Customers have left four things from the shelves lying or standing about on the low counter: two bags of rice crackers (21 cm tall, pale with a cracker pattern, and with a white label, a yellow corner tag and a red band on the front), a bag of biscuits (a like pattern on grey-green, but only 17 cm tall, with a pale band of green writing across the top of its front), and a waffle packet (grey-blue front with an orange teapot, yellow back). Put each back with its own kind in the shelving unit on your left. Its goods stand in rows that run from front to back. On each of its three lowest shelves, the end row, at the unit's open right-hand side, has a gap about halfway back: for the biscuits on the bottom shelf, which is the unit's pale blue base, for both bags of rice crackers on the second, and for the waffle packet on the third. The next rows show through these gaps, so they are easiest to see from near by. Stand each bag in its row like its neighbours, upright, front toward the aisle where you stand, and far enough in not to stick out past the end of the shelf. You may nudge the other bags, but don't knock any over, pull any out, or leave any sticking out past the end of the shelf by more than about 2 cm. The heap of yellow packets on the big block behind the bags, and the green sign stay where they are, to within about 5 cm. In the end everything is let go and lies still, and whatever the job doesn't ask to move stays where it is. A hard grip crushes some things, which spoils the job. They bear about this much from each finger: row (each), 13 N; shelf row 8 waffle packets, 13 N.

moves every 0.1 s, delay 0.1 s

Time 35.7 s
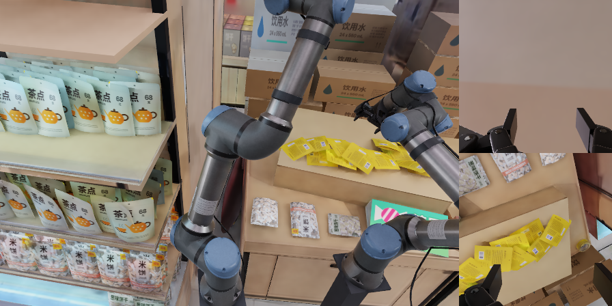C540 R640659491492586550416467544088 L505492515435437543438576517060

L502498501497505512500
L501498500498504508500
L500498500499502504500
L501499500
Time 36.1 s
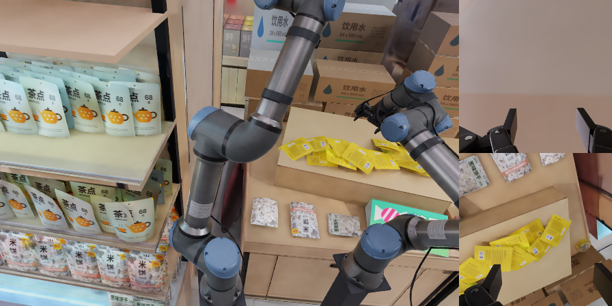C540 R640659491492586550416467544088 L506491515444432548431570518060

hold
hold
hold
R498501502500498499500
R492504509499496498500
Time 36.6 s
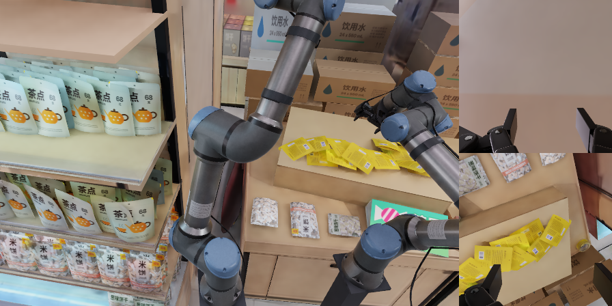C540 R640659491492586550416467544088 L506491515444432548430570518060

R482509520498492496500
R470514532497488494500
R460520541497483492500
R451528549496479491500
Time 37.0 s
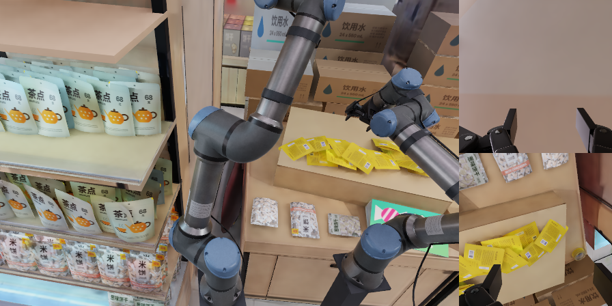C540 R633663499492588546410474535088 L506491515444432548430570518060

R443538554496476490500
R435549557495473489500
R428561557495471488500
R423573555494469488500
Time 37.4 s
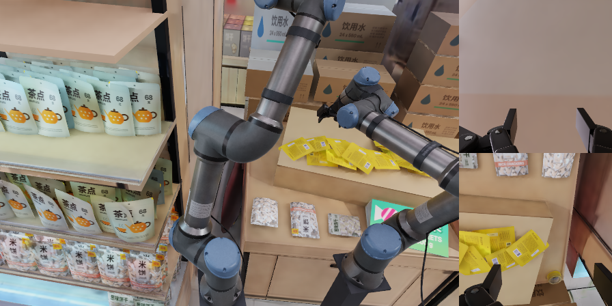C540 R609681522491593537401489501088 L506491515444432548430570518060

R420585550494467489500
R419597544494466489500
R421608536494465489500
R424617527494465489500
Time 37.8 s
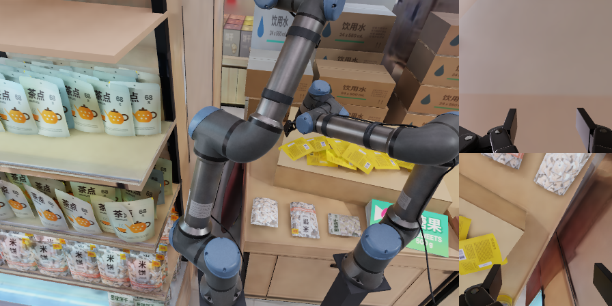C540 R584711537491596526406501465088 L506491515444432548430570518060

R429623517494465491500
R436627506494465492500
R445628497494466492500
R454625488494468493500
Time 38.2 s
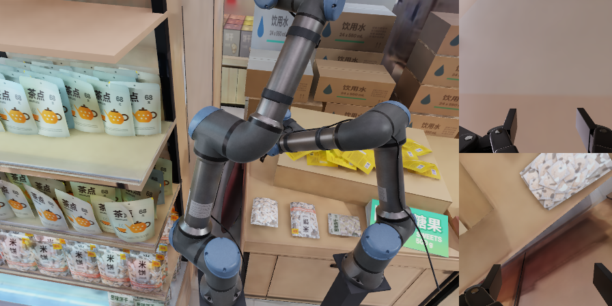C540 R559756543493599515431506428088 L506491515444432548430570518060

R463620482494471494500
R472611477494473495500
R480600475495476495500
R486585476495479496500
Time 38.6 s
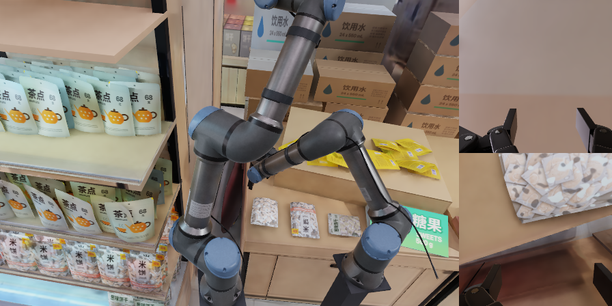C540 R545804536498600504467503406088 L506491515444432548430570518060

R492569478496483497500
R495551483497488499500
R497531488499493499500
R498513495500497500500
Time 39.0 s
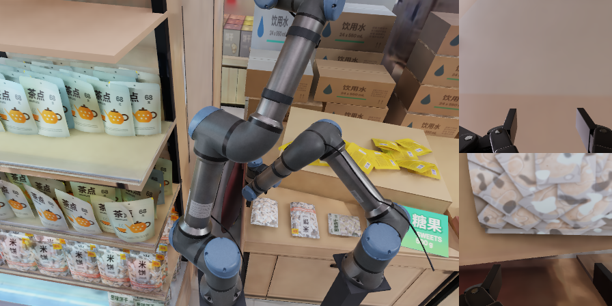C540 R543823530500600500482500402088 L506491515444432548430570518060

R499503499
hold
hold
hold
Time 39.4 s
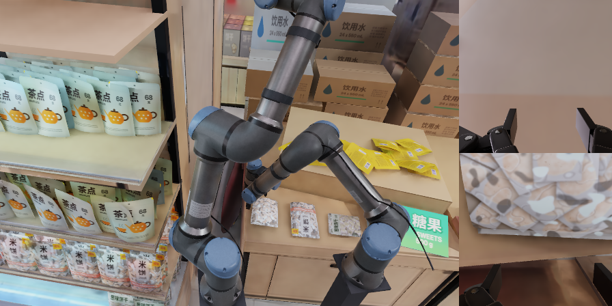C540 R543825529500600500484500401088 L506491515444432548430570518060

R500506501
R501512501
R501516501
R501516501
R501512501
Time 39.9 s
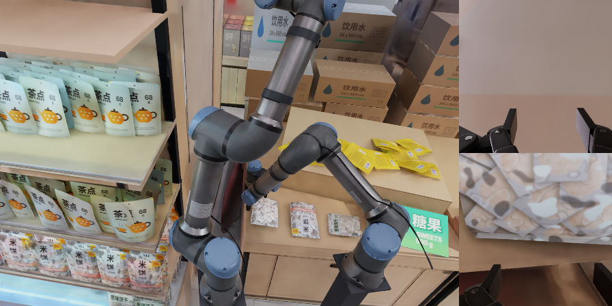C540 R543829529500600500484500401088 L506491515444432548430570518060

R501512501
R501513501
R501516501
R501516501
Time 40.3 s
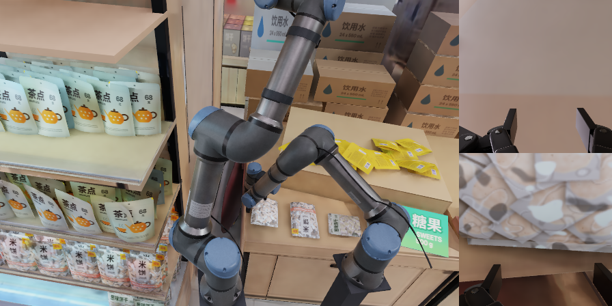C540 R543834529500600500484500401088 L506491515444432548430570518060

R501512501
R504507500
R508502499
R512500503500507500500
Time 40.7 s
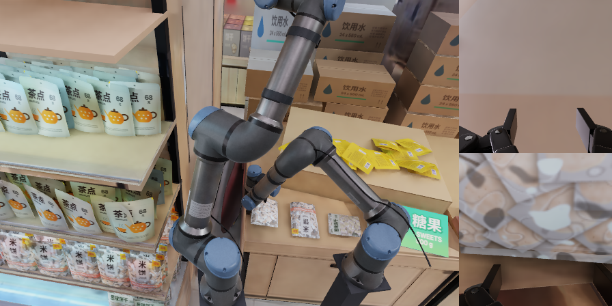C540 R544838529500600500484500401088 L506491515444432548430570518060

R513499507500513500500
R511499509500514500500
R510499509500515500500
R510499510500517500500
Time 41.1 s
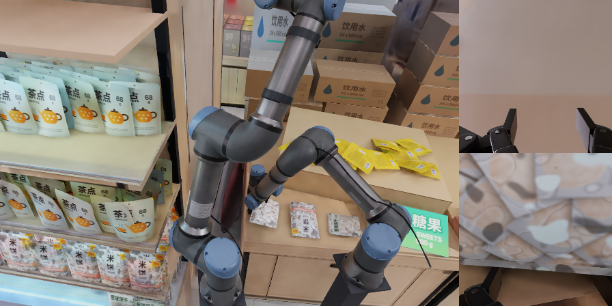C540 R548838531500600500471500404088 L506491515444432548430570518060

R508499508500514500500
R509500507500513500500
R511500507500515500500
R510500506500513500500
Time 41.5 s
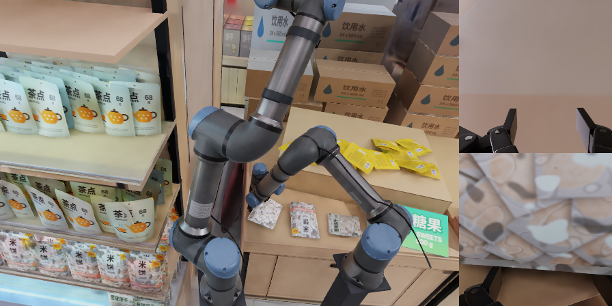C540 R552838535500600500451500413088 L506491515444432548430570518060

R510500505500513500500
R511500505500515500500
R510500505500514500500
R510499505500514500500
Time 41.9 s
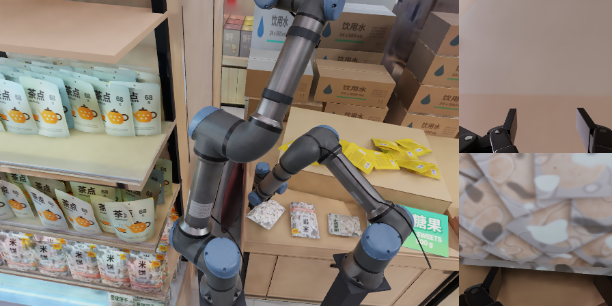C540 R556838536500600500438500422088 L506491515444432548430570518060

R512499505500515500500
R511499504500513500500
R511499503500513500500
R513499502500515500500
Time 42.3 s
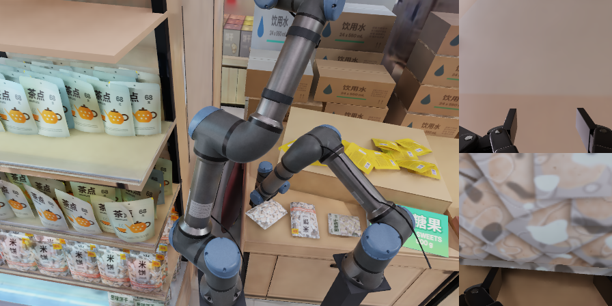C540 R559838537500600500425500433088 L506491515444432548430570518060

R512499502500514500500
R512499501500514500500
R513499501500515500500
R512499501500513500500
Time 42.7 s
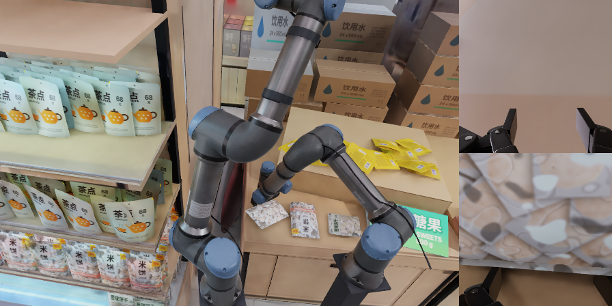C540 R564838538500600500415500448088 L506491515444432548430570518060

R511499500500513500500
R513499499500516500500
R512499499500514500500
R512499499500513500500
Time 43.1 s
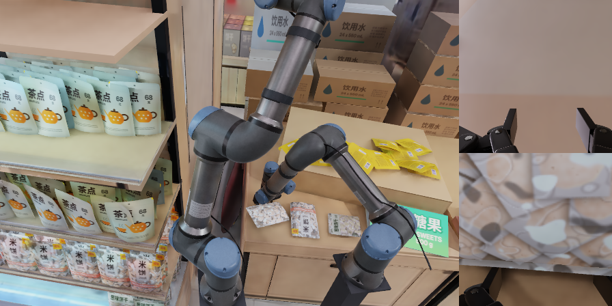C540 R568838538500600500406500465088 L506491515444432548430570518060

R512499498500515500500
R511499498500514500500
R511499497500514500500
R512499496500515500500
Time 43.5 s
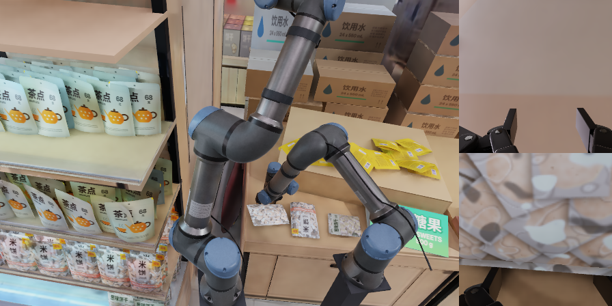C540 R572838537500600500402500481088 L506491515444432548430570518060

R511499496500513500500
R510499495500513500500
R512499494500515500500
R511499495500514500500
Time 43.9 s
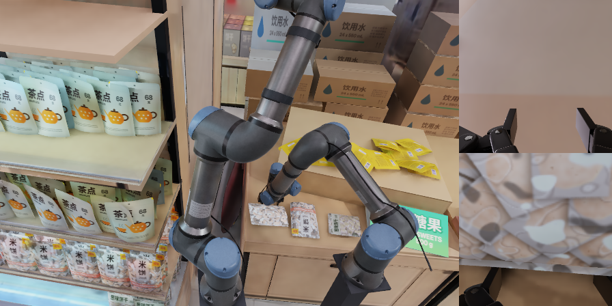C540 R576838535500600500400500499088 L506491515444432548430570518060

R510499495500513500500
R510499493500515500500
R509499493499513500500
R508499493500514500500
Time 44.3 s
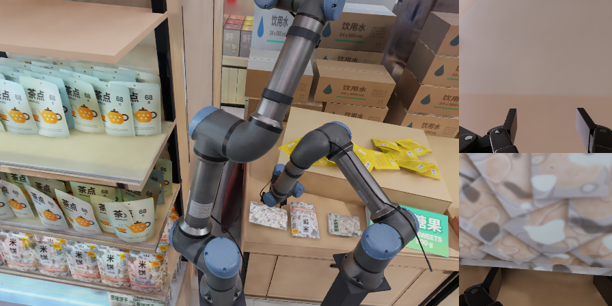C540 R580838533500600500402500520088 L506491515444432548430570518060

R509499492500515500500
R509499492500514500500
R508499492500513500500
R508499490500515500500
